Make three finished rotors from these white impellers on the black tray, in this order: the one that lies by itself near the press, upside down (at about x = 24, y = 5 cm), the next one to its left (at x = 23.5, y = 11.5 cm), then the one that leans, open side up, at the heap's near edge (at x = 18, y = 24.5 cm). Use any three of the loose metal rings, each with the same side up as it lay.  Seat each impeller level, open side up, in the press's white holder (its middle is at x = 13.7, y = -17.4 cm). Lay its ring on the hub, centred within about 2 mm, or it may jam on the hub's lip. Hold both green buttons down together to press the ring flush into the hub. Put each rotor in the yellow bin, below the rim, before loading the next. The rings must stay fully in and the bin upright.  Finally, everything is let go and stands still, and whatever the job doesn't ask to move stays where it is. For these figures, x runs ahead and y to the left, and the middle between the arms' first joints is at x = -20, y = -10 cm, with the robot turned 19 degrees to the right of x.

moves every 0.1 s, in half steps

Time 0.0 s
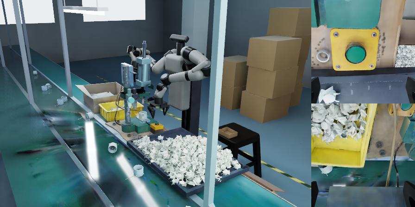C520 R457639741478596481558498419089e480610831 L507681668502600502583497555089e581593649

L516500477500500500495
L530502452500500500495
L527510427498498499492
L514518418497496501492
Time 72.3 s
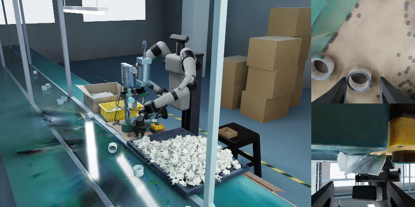C520 R496687677441549436574500432055e465626767 L477707645497598519594510466034e554617649

R498514499e505498482 L496500507
R501506498496500502500 L496500507
R499504497 L497500505
R502506497 L497500505
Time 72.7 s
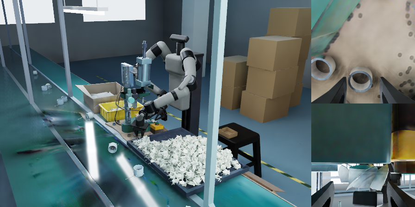C520 R496689677440547436573501432055e466626765 L476707646496598519593510466034e554617649

R504508498 L498500503
R504508498e502496487
R503502499e501492488
R504500501
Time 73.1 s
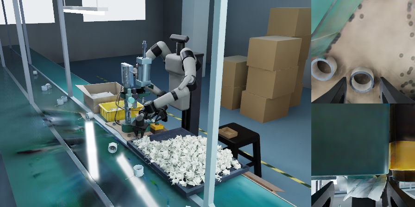C520 R496691677440547436573501432055e467626763 L476707646496598519593510466034e554617649

R503496499
R504498501
R503498499
R503498499
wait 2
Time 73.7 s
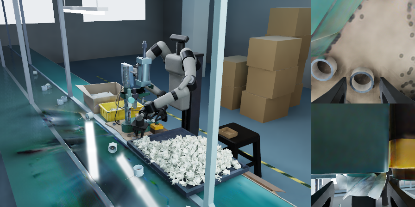C520 R496690677440547436573500432055e466626763 L476707646496598520593510466034e554617649

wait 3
R502500501500500500495 L500500500500500500495
R502500501500500500495 L500498500500500500495
R500500500500500500492 L500498500500500500492
R500500500500500500492 L500500500500498500492
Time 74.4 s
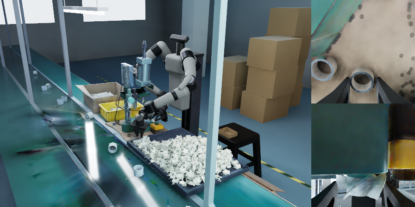C520 R496691677440547435573500432046e466626763 L476707646496598520593510466025e554617649

R500500500500500500492 L500500500500498500492
R500500500500500500492 L498498499500500500492
R500500500500500500492 L500498500500500500492
R500500500500500500495 L500500500500500500495
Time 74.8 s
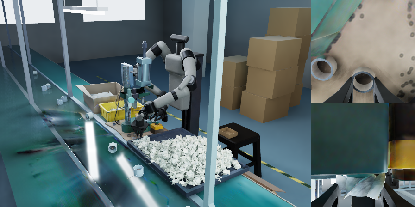C520 R496691677440547435573500432041e466626763 L476707646496598519593510466020e554617649

R500500500500500500495 L500500500500500500495
R500500500500500500506 L500498500500500500506
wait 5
R500468500 L502474497
R499438502 L502450494
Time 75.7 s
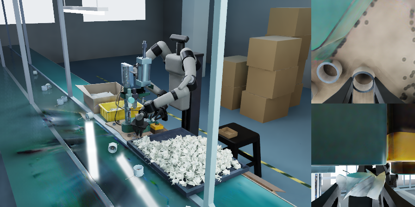C520 R497687677441548435574499433041e466624763 L476705648496598521593512465020e555616649

R496420507 L522446488499490497500
R482424512 L544458484498480496500
R481440514 L553478490499482494500
R463466526501500503500 L554488491501480496500
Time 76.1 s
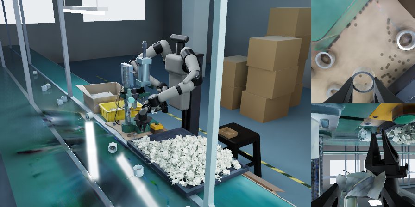C520 R496674679441547434574499433041e463613767 L482697647495598521596510475020e563608647

R442486540 L554490495502476497500
R429494549502498501500 L560490497502474497500
R429498541 L556484499501470496500
R425498529502498501500 L552480506499468494500
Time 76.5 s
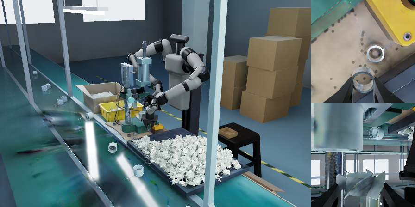C520 R484673686443548433576500435041e461605778 L493695649495597522600507494020e572601647

R444500515 L533482505497478498500
R467510499e499506519 L525480512495476497500
R487520487e498524499 L524476521496468495500
R492518490 L517480518499480497500
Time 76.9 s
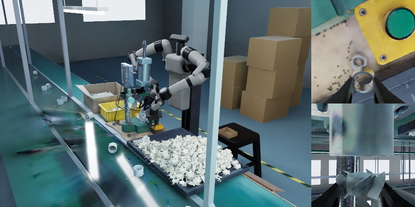C520 R477675687442548434575500434041e461603782 L498691654494598520599504511020e578595648

R499508494 L514482507497482498500
R502500494 L517484507496478495500
R501500496 L518482517498480496500
L511486509498486499500
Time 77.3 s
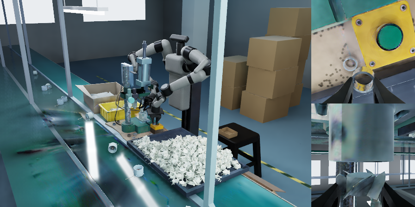C520 R477675687442548434575500434041e461604781 L500688656494598518597501524020e581592650

L511490505498488499500
L509492504498488499500
L508492506498490499500
L508494503498492499500
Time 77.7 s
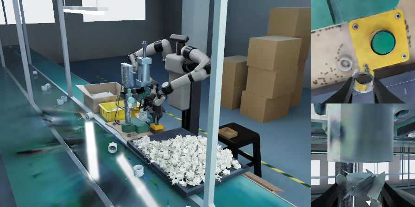C520 R477675686442548434575500434041e461604781 L502687658494598517595501531020e582590650

L508494503498492499500
L508494503498492499500
L506494502498492499500
L504496498
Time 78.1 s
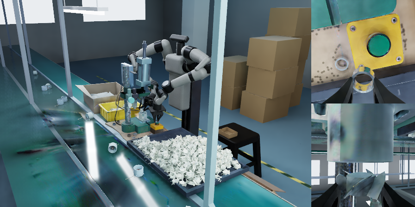C520 R477675686442548434576500434041e461604781 L503686659494598517594500535020e583589651

L502500497
hold
L502500497
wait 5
R502502501
R502506504
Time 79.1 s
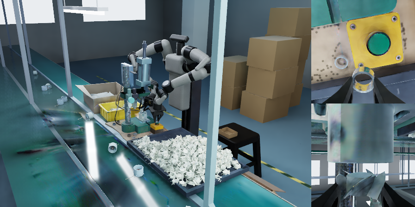C520 R477675686442548434575501434041e461604781 L503686659494598516593500536020e583589651

R502508504
R503510502
R503512502
R503508502
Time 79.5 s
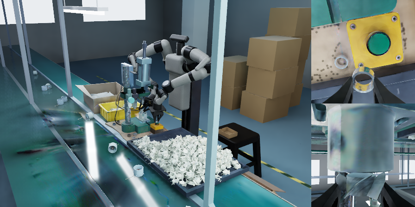C520 R477677686442547434576501435041e461606781 L503686659494598516593500536020e583589651

R502508501
R503510502
R503510502
R503512502
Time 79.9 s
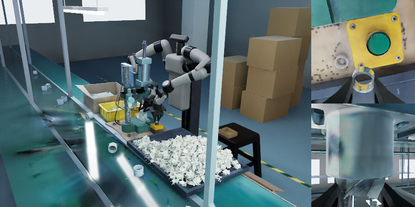C520 R477678686442547433576501435041e461607781 L503686659494598516593500536020e583589651

R505516503
R504516505
R500500500500500500500
hold
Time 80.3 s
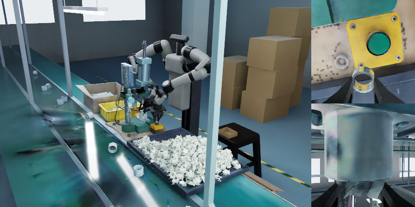C520 R477678686442546433575500434041e461607781 L503686659494598516593500536020e583589651

hold
R502504501
R504486505
R503470509504500498500
R504476508
R501498506
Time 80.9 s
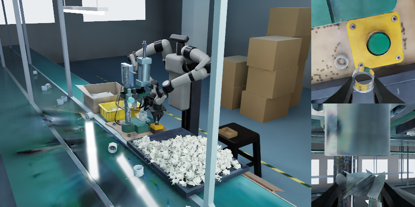C520 R478674686442547433576500435041e461604781 L503686659494598516593500536020e583589651

R502512504
R501514503
R502506501
R503502502
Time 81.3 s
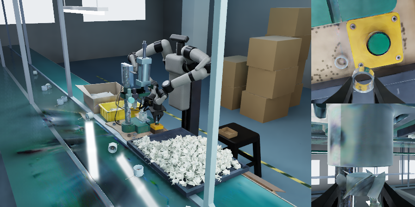C520 R477676686442548434576501435041e461605781 L503686659494598516593500536020e583589651

hold
hold
hold
hold
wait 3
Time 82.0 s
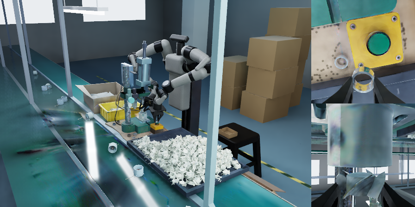C520 R478676687442547433576500435041e461605781 L503686659494598516593500536020e583589651

hold
R499502502
R499504502
R500508500
R499510502
R499512502
R499512502
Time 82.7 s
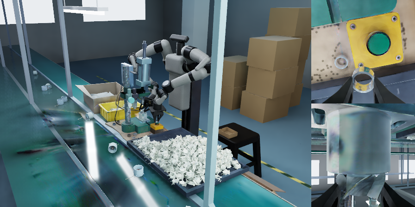C520 R478677687442547433576500435041e461606781 L503686659494598516593500536020e583589651

R499512502
R499512502
R499516502
R499518502
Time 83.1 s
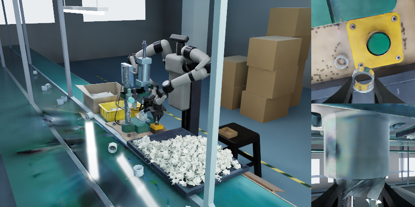C520 R478678686442546433576499435041e461607780 L503686659494598516593500536020e583589651

R500500500500500500500
hold
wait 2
R496486502
R494466506504500501500
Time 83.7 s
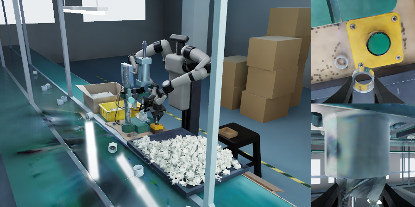C520 R478677687442547433575500434041e461607781 L503686659494598516593500536020e583589651

R496474502
R496496499
R498512499
R500512500
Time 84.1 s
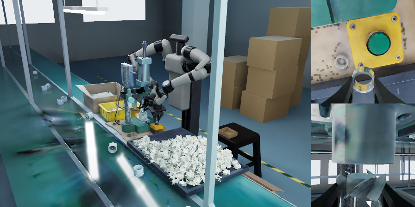C520 R478676687442548434575501434041e461604782 L503686659494598516593500536020e583589651

R502504497
hold
hold
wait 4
R498502496
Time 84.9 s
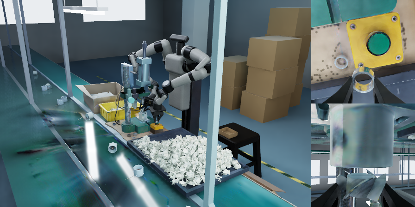C520 R478676687442548434575501434041e461605781 L503686659494598516593500536020e583589651

R497504493
R499504494
R501500496
hold
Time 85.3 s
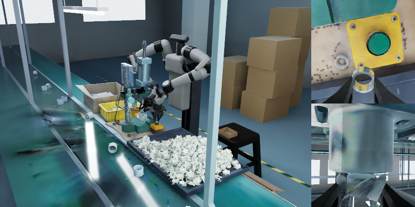C520 R478677687442548434575502434041e461605781 L503686659494598516593500536020e583589651

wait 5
R499502502
R501504503
R501508503
R501512503
R501512503
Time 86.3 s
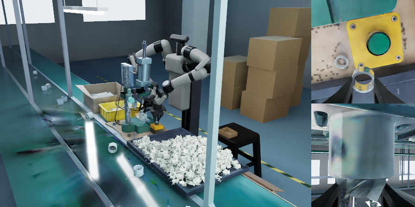C520 R477678686442548434575502434041e461606781 L503686659494598516593500536020e583589651

R502508501
R502508501
R504510501
R503510499
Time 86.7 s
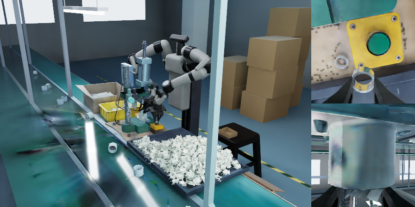C520 R477680686442547434575501434041e461608780 L503686659494598516593500536020e583589651

R504506501
hold
R502502504
R502502504
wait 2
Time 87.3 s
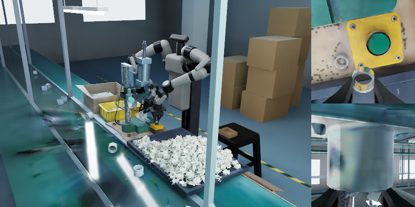C520 R477680686442547434575501434041e461608780 L503686659494598516593500536020e583589651

hold
hold
R501502503501500498514
R500502500501500498514
R500500500500500500510
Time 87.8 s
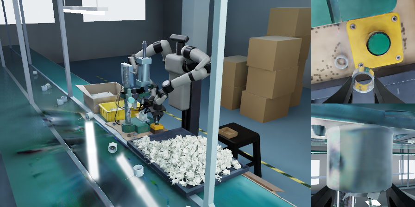C520 R478680686442547434576501435053e461608780 L503686659494598516593500536020e583589651

hold
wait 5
R515488513501500498500
R533476527502500497500
R556478528508502491500 L498504521
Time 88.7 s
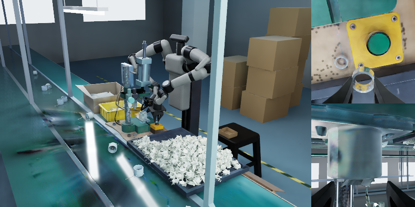C520 R483678690444550435576500435054e461607781 L503686659494599516593500536020e583589651

R560486519511504491500 L497506541
R567494516514504490500 L495506554
R575496517515502488500 L489510560
R573494517513502487500 L485512562
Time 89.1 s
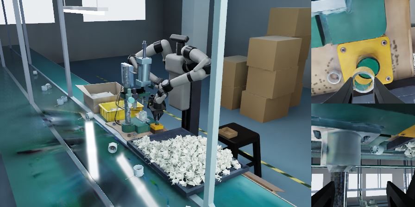C520 R493676693444558440573500432054e461608778 L504687666494599516593499537020e582590650

R567496516512500489500e502528487 L488514562
R545498511510500492500e503524492 L488510543
R535498509507502493500 L492514526
R528494505504502493500 L490514515
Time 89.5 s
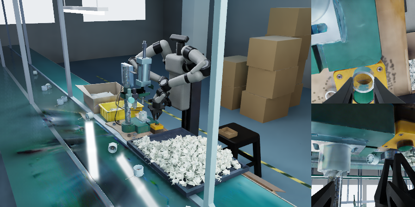C520 R503676696448566445573501431054e461612776 L502689675494599516593500537020e578593649

R529492503503500495500 L491514513
R525494502505500496500 L493514510
R522496503 L496514507e483500500
R518496502502500497500 L495512504e483498500
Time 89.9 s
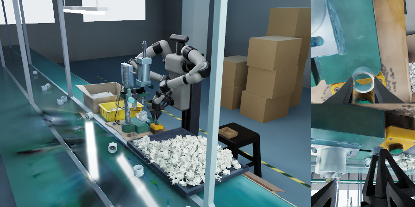C520 R508676697450569447573500431054e462614774 L502692678495598516593499536020e576595649

R513496502 L493506503
R509496501e501492484 L487498498
R503496499e501488484 L492504497
L492508497
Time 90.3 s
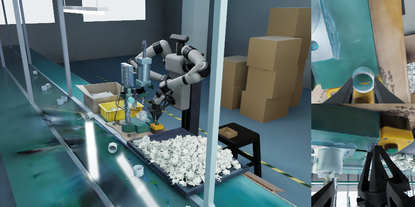C520 R510675697451570447573499431054e462614772 L501693678495598516593499536020e575595649

R497500498 L494512498
L494510498
L497508498
L497506498
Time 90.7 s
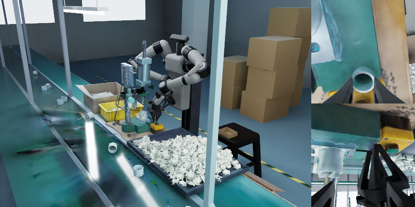C520 R510675697451570448573499431054e462614772 L501693678494598517593499536020e574596649

L497504498
L495504497
L496502499
hold
hold
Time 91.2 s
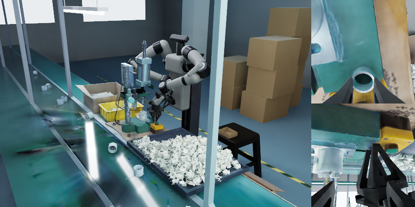C520 R510675697451570448573499431054e462613772 L500694678494598516593500536020e574596649

hold
hold
R499500502502500501495 L501500498500500500516
R499500502503500499495 L501500498500500500516
R500500500500500500492 L500500500500500500511
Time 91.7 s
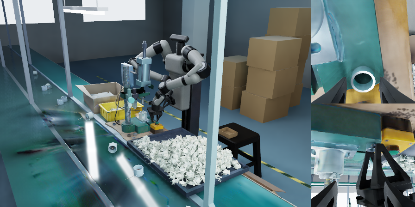C520 R510675697451570448573500431048e462613772 L500694678494599516593500536034e574596649

R500498500500500500492
R500498500500500500492
R500500500500500500494
hold
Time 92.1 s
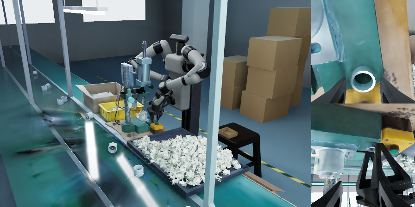C520 R510675697451570448573500431037e462613772 L500694678494599516593500536035e574596649

hold
hold
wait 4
R491506484500498500500 L504474491503498502500
R483514467499494502500 L507450483508498503500
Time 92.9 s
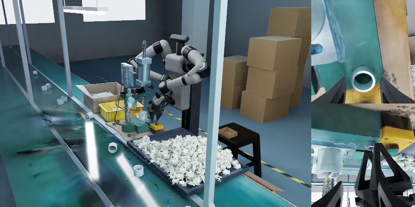C520 R509675695451570448573500432036e462613771 L500692678493598518593500536035e575595649

R473526451498490503500 L516458465519494508500
R471534447498488503500 L521480454527490511500
R481522463499492502500 L526502465518488505500
R488520471500492500500 L529506464519488503500
